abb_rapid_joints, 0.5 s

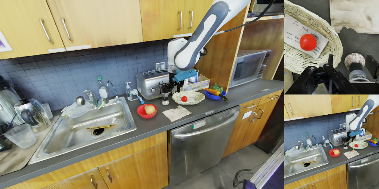R joints 9 19 0 -125 -15 149 27, 580 77 117, 12 -11 -99, 12 99 -10, 60. Camera 77 559 451, 82 -38 -43, -46 -88 -12
MoveAbsJ [9.0,18.9,-0.3,-125.0,-15.1,149.3,27.1], vmax, fine, tool0;
g_MoveTo 59.7;

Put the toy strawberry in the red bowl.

MoveAbsJ [-3.8,16.2,3.2,-127.4,1.6,149.0,12.4], vmax, fine, tool0;
g_MoveTo 60.4;
